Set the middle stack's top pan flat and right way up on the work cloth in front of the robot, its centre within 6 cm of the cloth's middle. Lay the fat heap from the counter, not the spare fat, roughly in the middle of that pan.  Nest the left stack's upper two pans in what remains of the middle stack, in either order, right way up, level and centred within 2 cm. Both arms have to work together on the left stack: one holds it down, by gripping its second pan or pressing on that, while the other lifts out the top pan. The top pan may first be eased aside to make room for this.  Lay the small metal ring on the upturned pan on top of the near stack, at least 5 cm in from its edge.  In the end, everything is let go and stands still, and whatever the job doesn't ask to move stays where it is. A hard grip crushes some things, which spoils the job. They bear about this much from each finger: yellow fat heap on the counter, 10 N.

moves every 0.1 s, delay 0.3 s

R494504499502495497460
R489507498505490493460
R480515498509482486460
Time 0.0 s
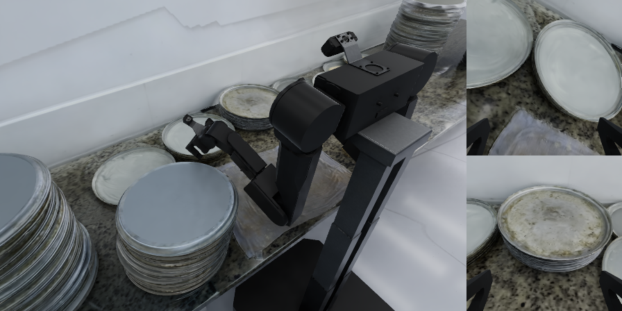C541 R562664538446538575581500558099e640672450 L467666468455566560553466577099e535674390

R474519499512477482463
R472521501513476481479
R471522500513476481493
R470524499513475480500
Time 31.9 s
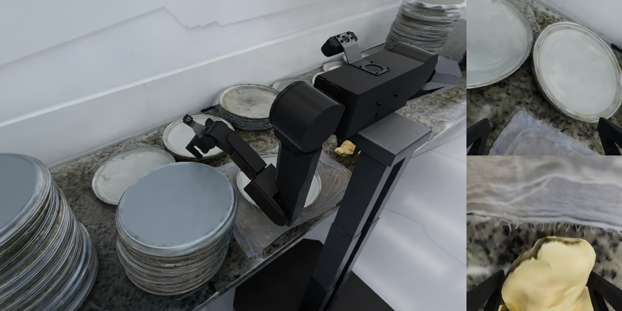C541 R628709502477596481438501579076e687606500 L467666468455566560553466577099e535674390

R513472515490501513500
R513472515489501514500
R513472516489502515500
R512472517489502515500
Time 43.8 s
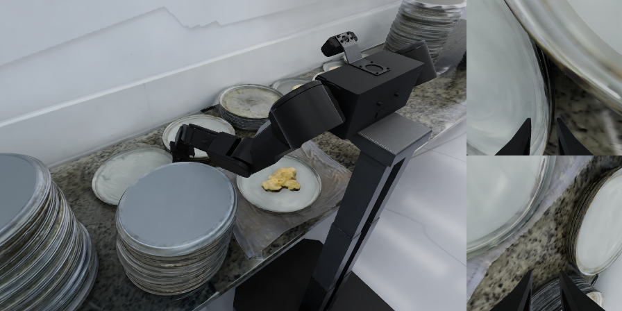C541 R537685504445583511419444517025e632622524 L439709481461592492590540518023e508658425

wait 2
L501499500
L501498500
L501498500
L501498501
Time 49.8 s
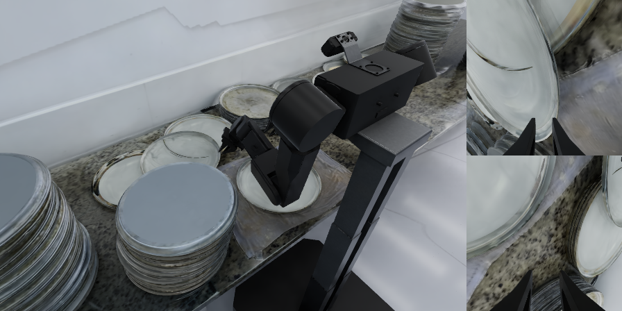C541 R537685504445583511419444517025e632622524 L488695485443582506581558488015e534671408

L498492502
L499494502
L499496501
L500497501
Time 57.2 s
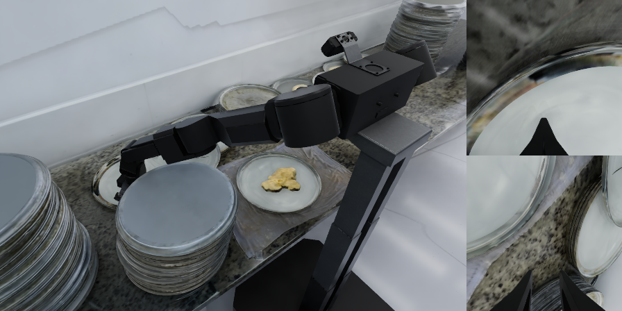C541 R537685504445583511419444517025e632622524 L404713440481598502406481529000e477636425

L503504504e502499504
L502503504e502498506
L503500506
L503499504
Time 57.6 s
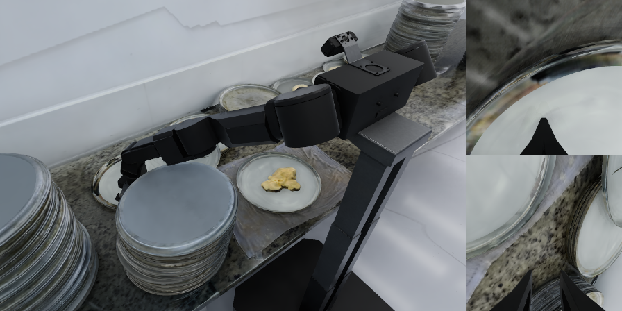C541 R537685504445583511419444517025e632622524 L404715440481598503406481530000e477636424

L503498504
L502498503
L500498502
L500498502
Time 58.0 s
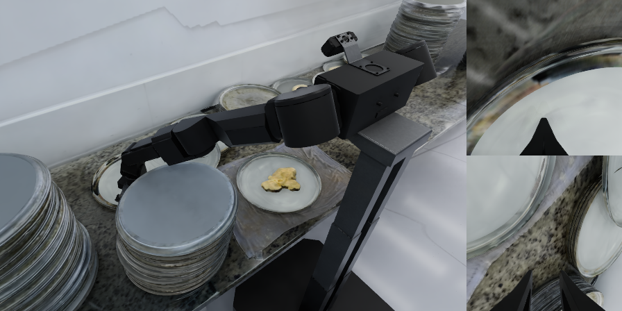C541 R537685504445583511419444517025e632622524 L404715440481598504406480528000e477635425

L502499504
L501500503
hold
R493501500e494504499 L500500502
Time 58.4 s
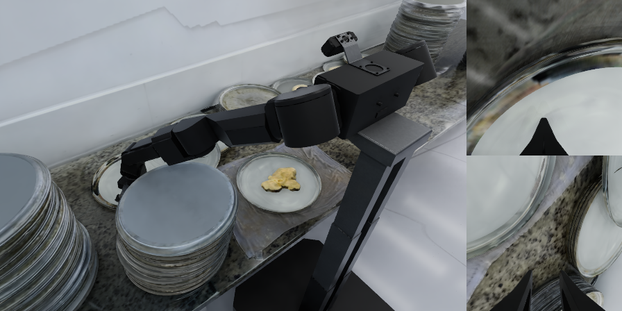C541 R537685504445583511419444517025e632622524 L404715440481598504406481529000e477635425

R474506498501498502500e478514495 L501501504
R447511492502495504500e457527489 L501501504
R427518483500495503500e438538479 L502501504
R423524473498495501500e431542469 L502502504
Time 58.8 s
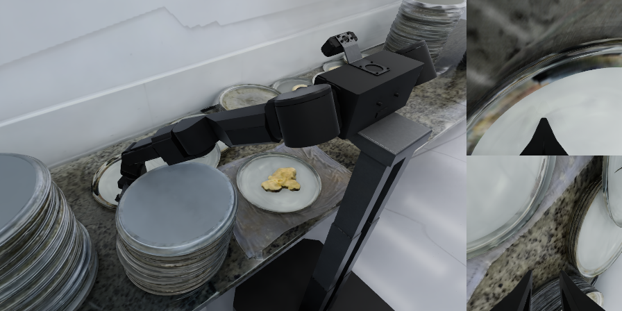C541 R536685504444582511419443515025e629624523 L404715440481598503406481529000e477635425

R429527467497497499500e433539462 L500502501
R440525466496499498500e441532460 L500503501
R455523468495499497500e454525463 L501504501
R476520478495500496500e473517474 L501505497e502500503
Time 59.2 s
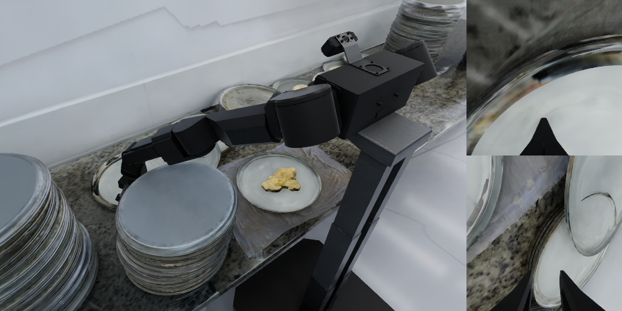C541 R507687498439578509422438504025e608634516 L405715441481598503406481529000e476635425

R493515491497502497500e490509487 L502505497e502500503
R503512500499503498500 L504503500502497498500
R505510500499502498500 L502503494
R505510498 L501503492
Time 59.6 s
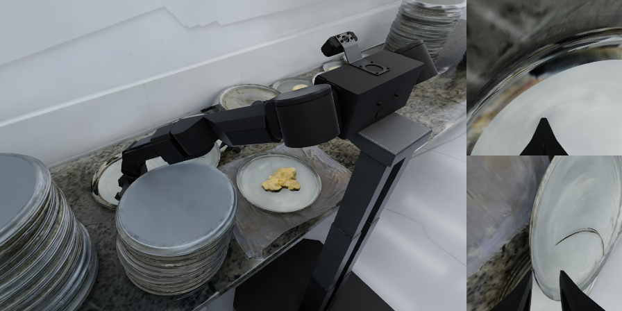C541 R489691487439579503421439502025e590642505 L404715442481598503407480531000e476634425

R505510498 L501504493
R505510498 L500504492
R504507499 L501505495e504504501
R502503501 L503506497e505504502
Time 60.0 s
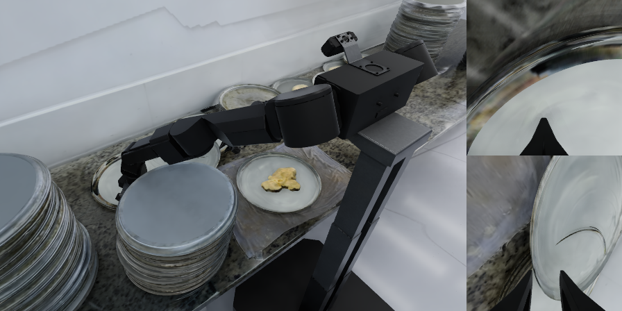C541 R490692487439579504421439503025e589642504 L404715442481598505406481529000e475634425

R500501501 L504504498e505505502
L503503496e506506502
L500503491
L501504494
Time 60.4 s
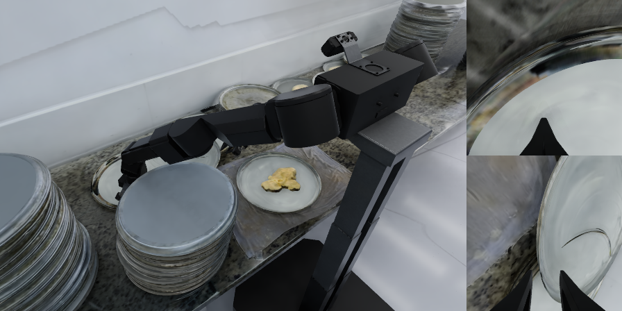C541 R490694487440580504420440504025e590643504 L404715443481598504406481530000e475634424

L502505495e505503503
L502505495e505503504
L503504496e505504503
L503503496e506505502
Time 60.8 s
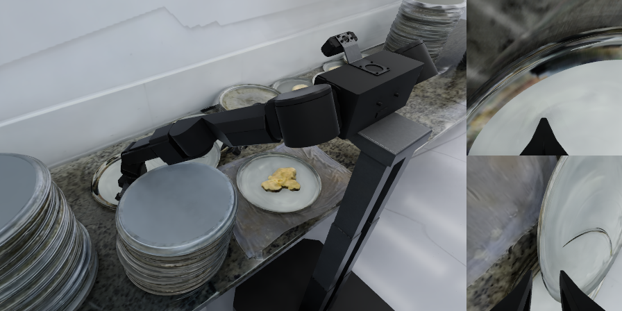C541 R491694487441580504420440504025e590643504 L404715442481598504407481530000e475634424

L501502494e505505502
R494508502 L501503494
R487516505 L502504496
R486520505 L502505496
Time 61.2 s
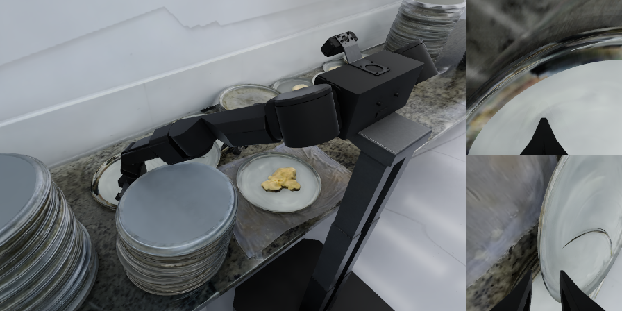C541 R491694487441580504420440504025e590643503 L404715442481598504406481530000e475634424

R484516501 L502506497
R484513501 L502506495
R484512504 L504506498e503503501
R489505505 L504506497
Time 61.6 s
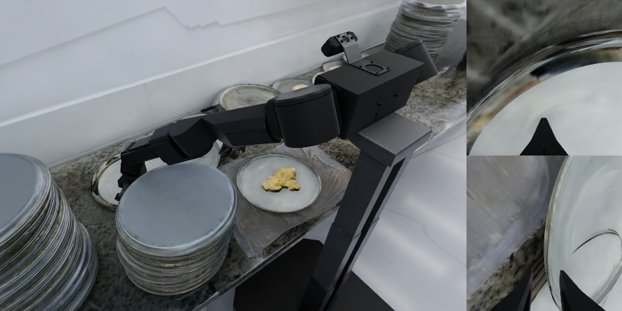C541 R488701488441581503419441506025e587643502 L404715442481598503406481530000e475634424

R492497505 L505504498
R493492505502499501475 L504502496
R494492504502499501475 L502500495
R494492503502499501489 L502500496
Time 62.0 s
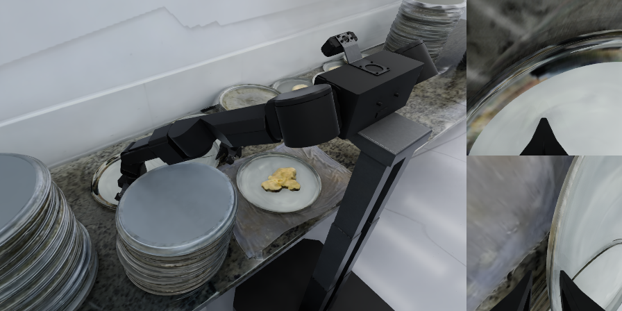C541 R485707488442581503419442507025e583643499 L404715442481598504406481530000e475634424

R497495502502499500495 L501500497
R497496502 L501500497
R497497501 L501500498
R498498501 L502500497
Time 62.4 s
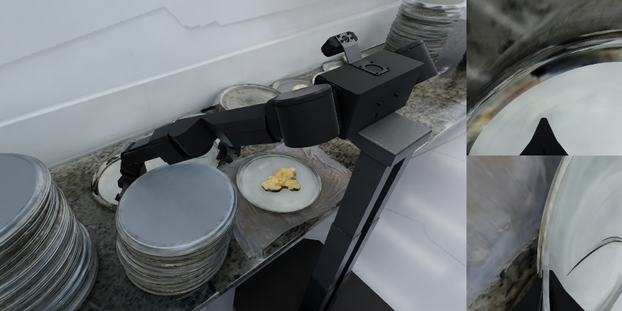C541 R483706488441580503420441506005e582643499 L404715442481598505406481529000e475633425

L501501497
L501501497
L501501498
L500501498
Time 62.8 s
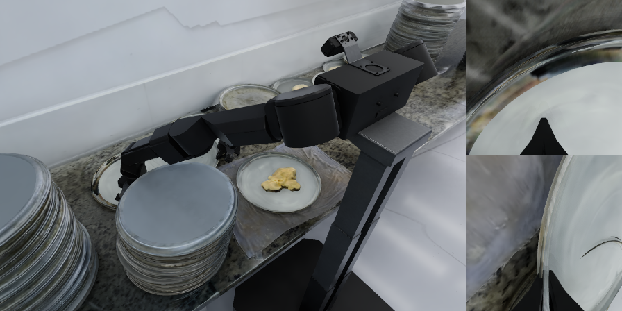C541 R483705488441580503420440505005e582642500 L404715442481598505406481529000e475633425

L500502498
L501502499
L501502499
L500503498
R502493506500500503496 L500504498
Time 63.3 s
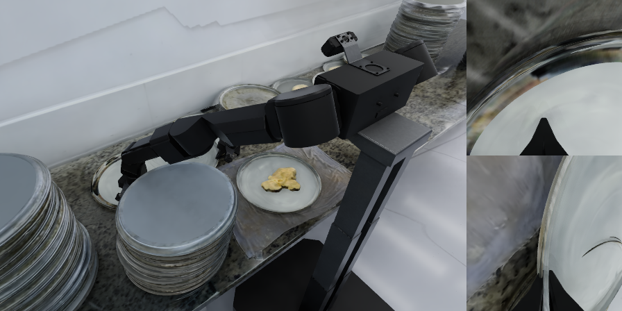C541 R483705488441580503420441505005e582642500 L404715441481598503406481530000e476633425

R503487512500500505496 L502505499
R505482519500500507496 L502504500e502503499
R505476522501500510496 L503504499
R504475524501503509496 L503502500
R503476524500505508496 L502500499
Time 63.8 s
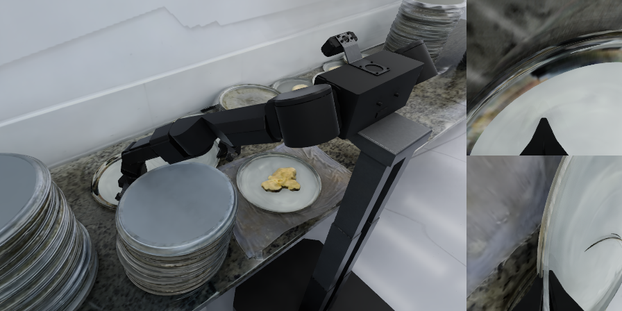C541 R484705491440580504420440505005e584642501 L404715441481598503406481530000e475633425

R507482531499511507496 L500499498
R514488537499515505496 L500498499
R519494539498516504496 L500498499
R521501534497516503496 L500498499
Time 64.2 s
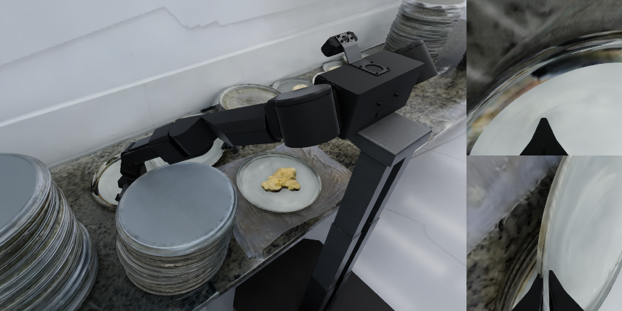C541 R489701503436576510425435508005e592641506 L404715441482598505406481529000e475633425

R513506518497510503496 L500498499
R505509508498505502496 L500497499
R501513500 L499497500
R499516496498501501496 L499497500
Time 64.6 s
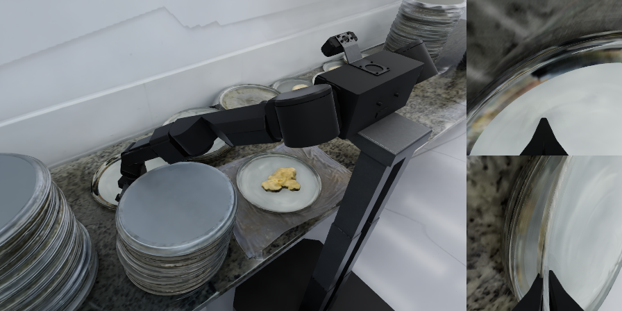C541 R496700520438574525430433524005e598643507 L404715441482598505406481529000e476633425

R498511493 L499497501
R498505492 L499497501
R498500493 L499498501
R497499493 L498498501
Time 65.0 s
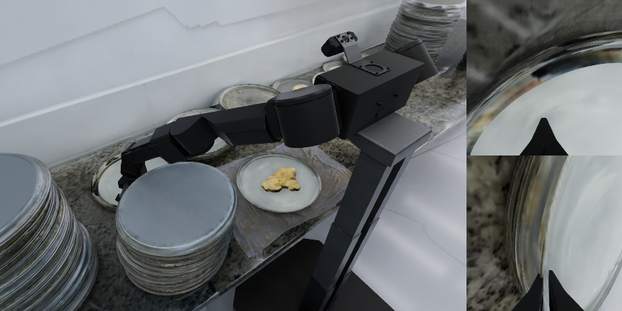C541 R497705522439574526431433527005e599644507 L405715441482598504406481529000e476633426

R497499493 L499498502
R497499493 L498499502
R498500494 L499500502
R498499495 L499500503e501499502
R499499497 L500501503
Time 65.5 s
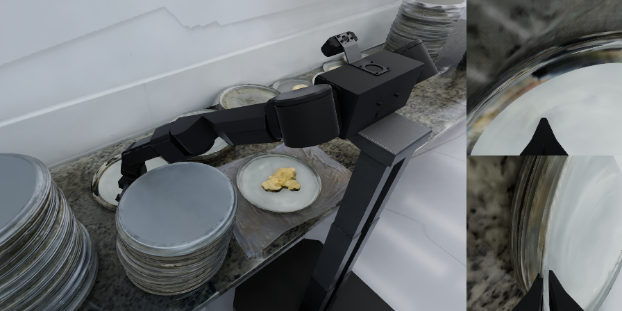C541 R498706522439575526431433527005e599644506 L405715441482598503406482529000e476633426

R499498497 L500501504
R499498497 L500501504
R499498498 L501501505
R499498499 L501500505e502502502
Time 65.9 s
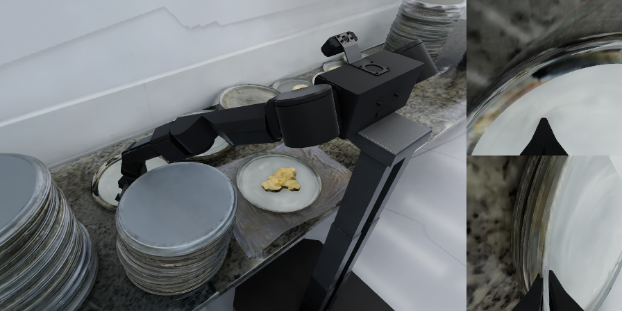C541 R497706521438574526431433528005e599645506 L405715440481598501406482530000e476633427

L501500504
L500501503
L499501498
L501503502
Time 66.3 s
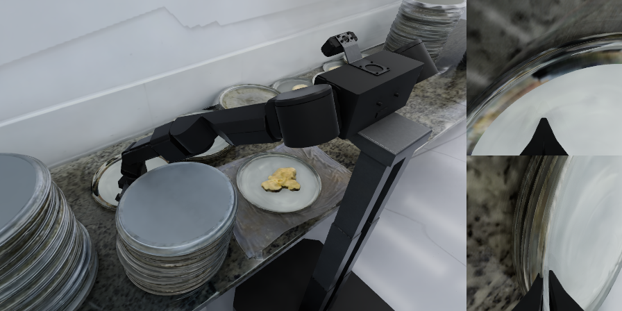C541 R497706521438574525431433527005e599645506 L405715440481598502406482529000e476633427

L501504499
L501505499e503501503
L501505498e503501504
L503503500503497499500e504503503
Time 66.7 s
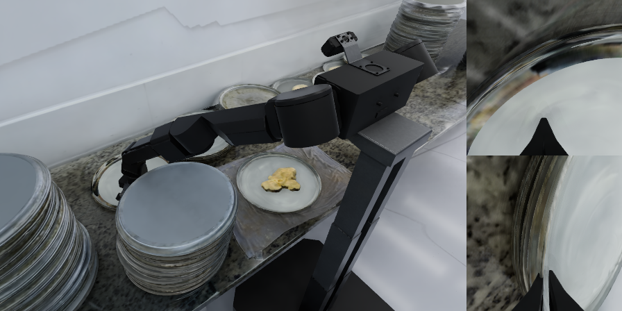C541 R497706521438574525431433527005e599645506 L405715442481598503406481529000e476633427

L503501498e506505504
L501502490495501501500
L501503493
L501504494
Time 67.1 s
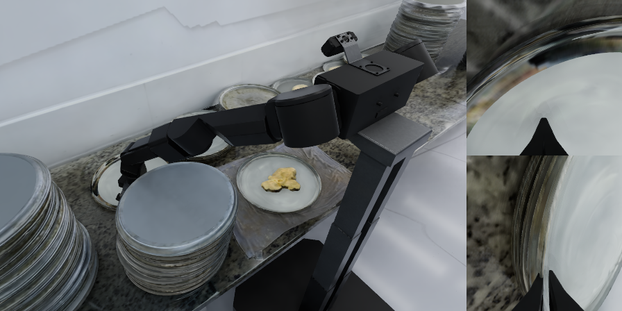C541 R497706520438574525431433527005e599645506 L404715443481598507406480528000e475632426

L501505496
L502505496
L502505497e503501504
L503505495e504500505
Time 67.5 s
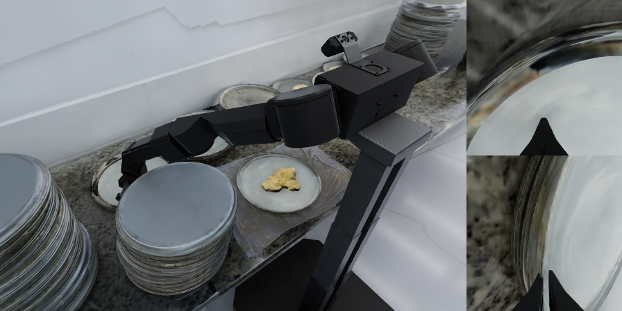C541 R497706520438574525431433527005e599645506 L404715442481598504406480529000e476633426

L504503498502498498500e504502504
L502502495
L501503493e504503503
L501504493e504503503
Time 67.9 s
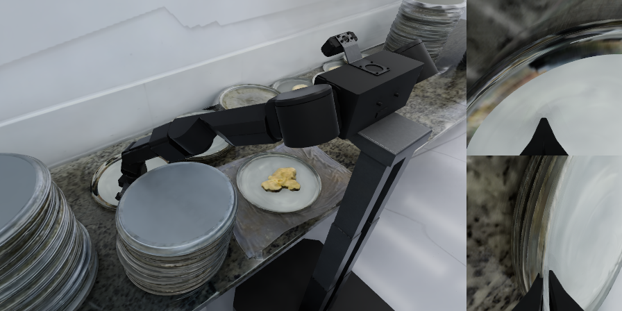C541 R497706521438574525431433527005e599645506 L404715443481598505407480530000e475632426

L501505493e504503503
L503505495e505504504
L504503495e506505503
L503503493e506505503
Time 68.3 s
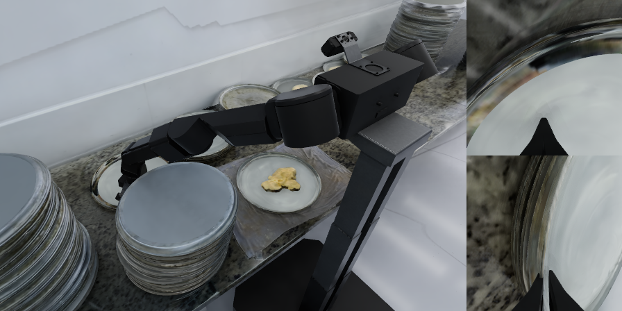C541 R497706521438574525431433527005e599645506 L404715443481598505407480530000e475632426

L500503489495500501500
L502505494
L502505496
L503506496
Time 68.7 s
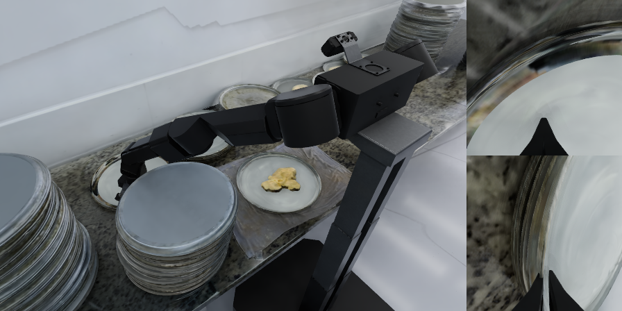C541 R497706521438574525431433527005e599645506 L404715442481598505407480530000e475632426

L504507496e504502504
L505507497e505502505
L505505498e505503504
L504503496e505505503
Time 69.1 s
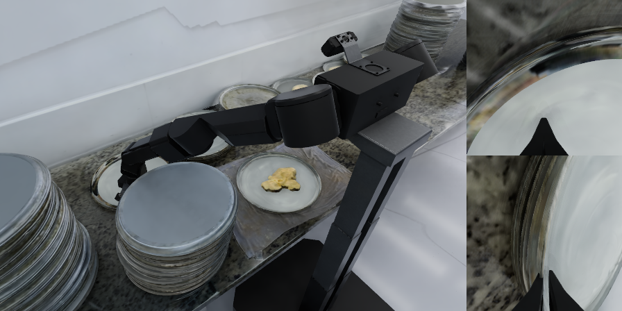C541 R497706521438574525431433527005e599645506 L404715442480598503407480530000e475632426

L503503495e505505502
L502504493
L503505494
L503506494e504502504
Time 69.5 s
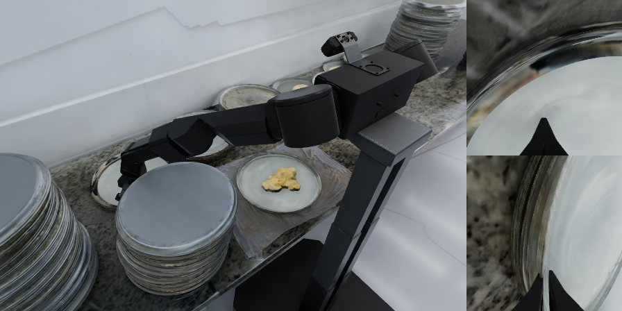C541 R497706521438574525431433527005e599645506 L404715442480598505407480529000e475632426

L503506494e504502504
L504505496e504503503
L504503496e505505503
L503503494e505505502
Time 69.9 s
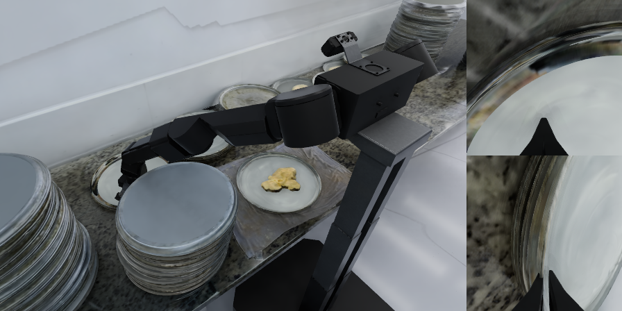C541 R497706521438574525431433527005e599645506 L404715442480598504407480530000e475632426

L501503490496500500500
L503505493
L502505496e504502504
L502504495e504502504
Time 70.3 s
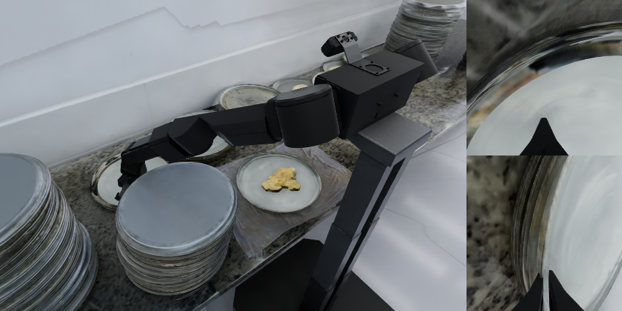C541 R497706521438574525431433527005e599645506 L404715442480598505407480530000e475632426

L505504499502498498500
L502503494
L502504493
L502505493
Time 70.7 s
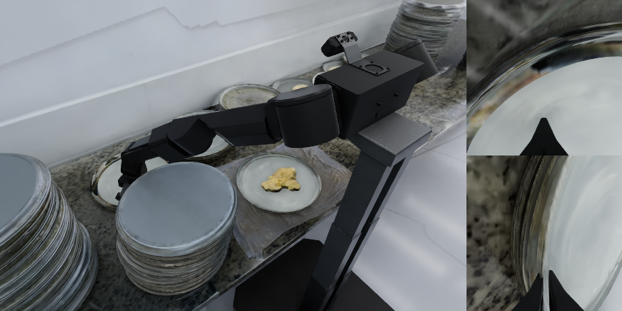C541 R497706521438574525431433527005e599645506 L404715443481598505406480529000e475632426

L502505493
L502506493e502500503
L503507493e502500503
L505505498502497498500
L504503495
L503503493
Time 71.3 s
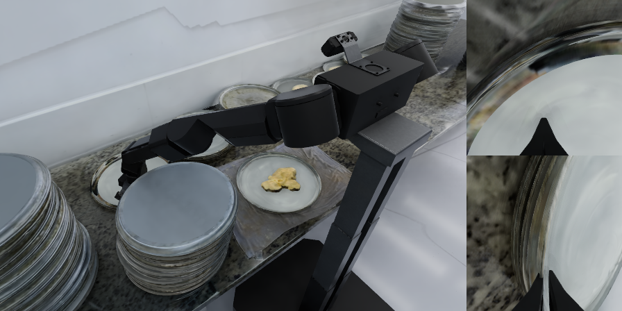C541 R497706521438574525431433527005e599645506 L404715443480598503407480531000e475631426

L503502493e504504501
L503502494e504505500
L501503489494502501500
L502505491
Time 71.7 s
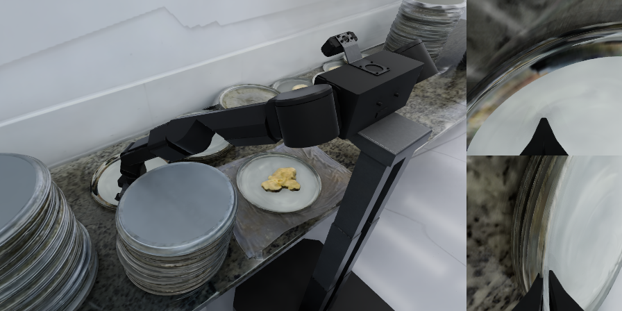C541 R497706521438574525431433527005e599645506 L404715443481598507406480528000e474631426

L502506492
L502506496
L503506497e501500501
L504506497e502501502
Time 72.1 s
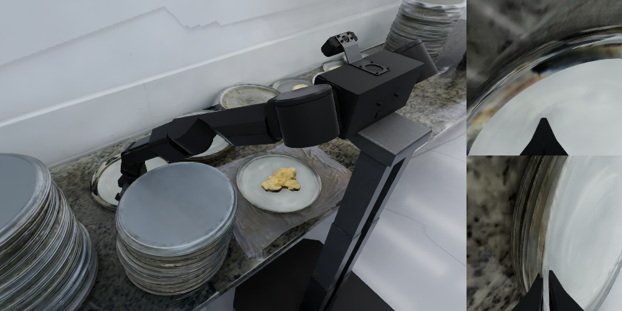C541 R497706521438574525431433527005e599645506 L404715442480598504407480530000e475632426

L505504500503498498500
L503503496
L503502495
L503501496
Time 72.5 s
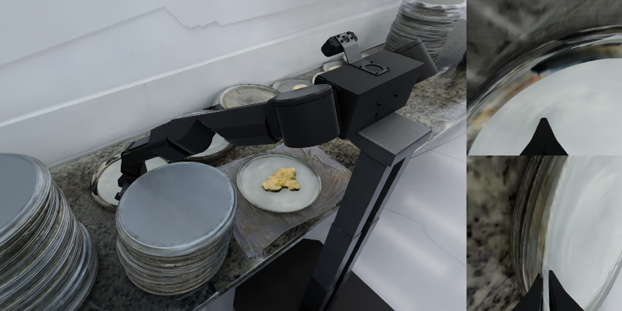C541 R497706521438574525431433527005e599645506 L404715442480598504407480530000e475631427

L503500496
L502500496e502505499
L502500496e502505497
L499501493495502502500
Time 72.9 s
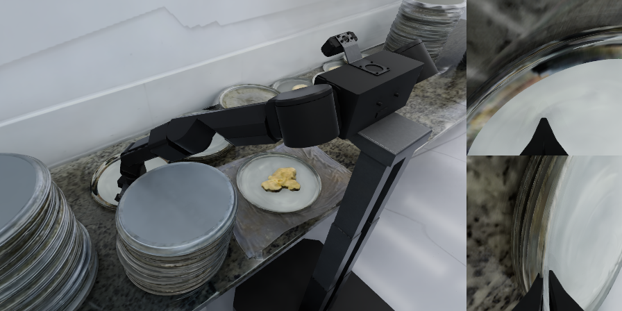C541 R497706521438574525431433527005e599645506 L404715442481598506406480529000e475631427

L500502496
L501502498e499500498
L500501498
L501500498
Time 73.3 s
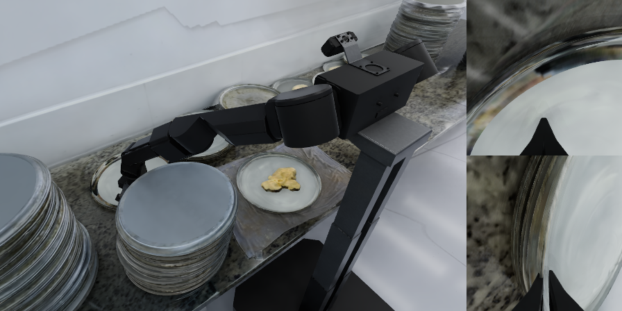C541 R497706521438574525431433527005e599645506 L404715442481598505406481529000e475632427

R499499501500500500514 L500488498
R498498501500500500511 L500477498
R498499501500500499508 L498470501500501502500
L490463509503505505500
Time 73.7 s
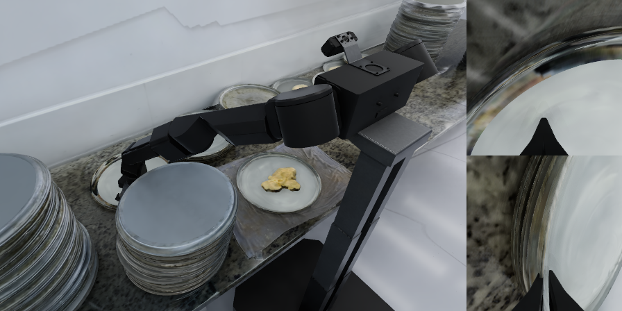C541 R497706521438574525431433527005e599645506 L405715441481598505407481530000e476631428

R505491498 L487466514506515509528e518499521
R512483496 L486470519510525512528e523510516
R519474494 L489473516506532516521
R526473497 L496479511507533516500
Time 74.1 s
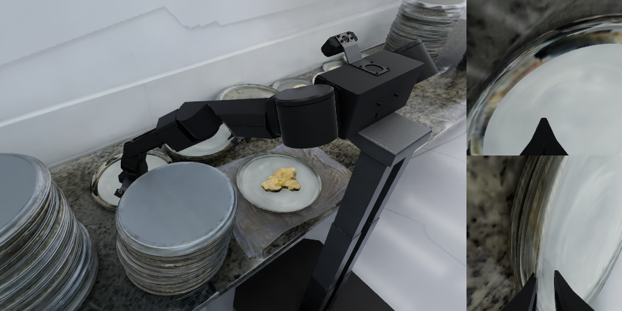C541 R497705520438574525431433527015e600645506 L406707444481598512410478537004e481627438

R537470496 L498478504504535516500
R544465495 L499474502502536516500
R555469501497500501500 L500472500500536517500
R560476504495502500500 L504472500499537516500
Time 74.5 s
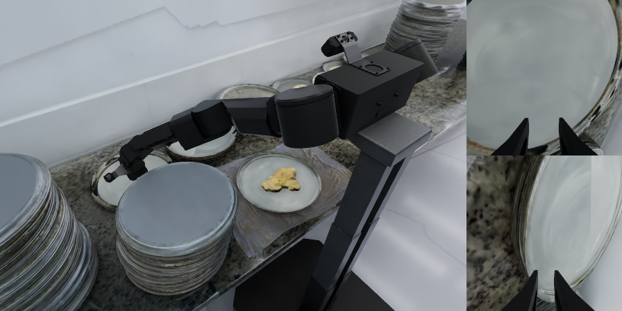C541 R504694519438574526431433527015e609644508 L404697455476588540445453569027e489632442

R567493508491505498531 L509474499497537515500
R569503509488506497531 L510473497496537516500
R573511512487507495519 L513474493494537516500
R573511513487507496500 L517477491492537515500
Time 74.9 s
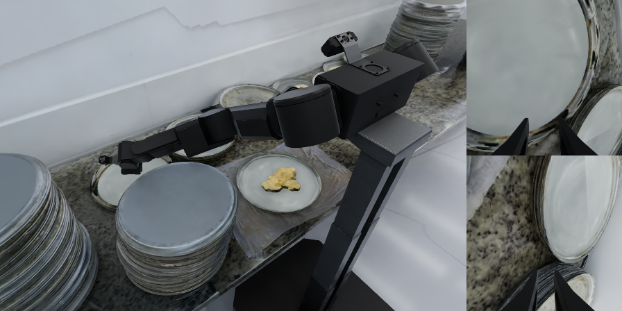C541 R525682519438575522432434533021e629642510 L407687457486583554503446584027e492638439

R573511513487507496500 L520482490490537515500e497489509
R575512513486507495500 L522485491489536515500e497475523
R575512513486507494500 L525485508493532514500
R575513515487508494500 L527489516488532518500
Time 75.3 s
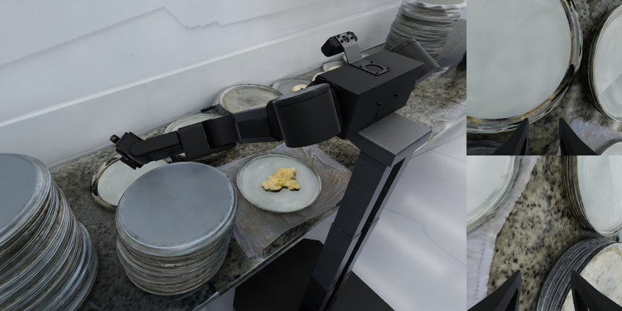C541 R551684523441580511434444551045e653637508 L418682455503588547561461569027e494642437

R576514515487509494500 L537518534480528523500
R580517517486510493500 L541544541475521526500e564561471
R580516519485510493500 L537555545472514527500e555553464
R580515519485510493500 L527546559479508528500
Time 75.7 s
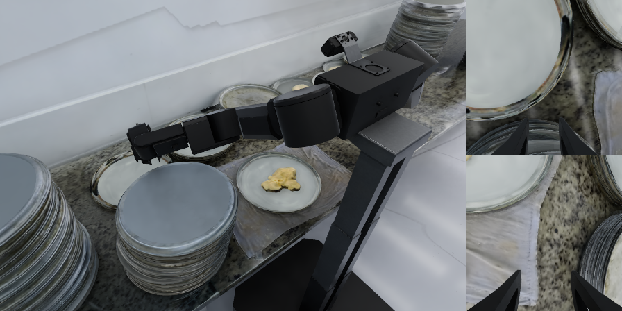C541 R577685525443582498437457565045e672625505 L429680456500596530592488537027e499642440

R580515519486510493500 L518531554485507521500
R583516518486510491500 L520526548491507510500
R583517517486510491500 L511515527496504504500
R581517516487510492500 L509507518500505499500e492501494
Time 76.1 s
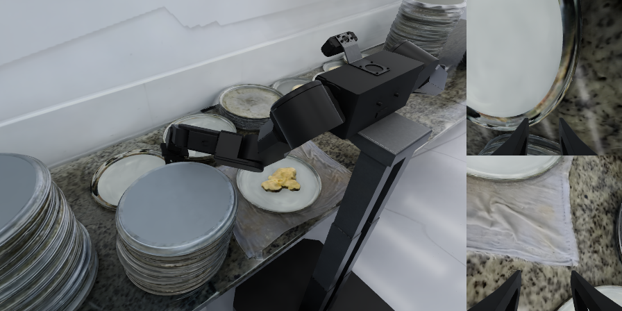C541 R603687530444581486442474577045e684611502 L438699468466594496590534526027e517659429

R568515513489509492500 L503499510e490502491
R554511511492508492500 L500500505499503501500
R530505509497505495500 L502503503
R516501509500503497500 L504503507
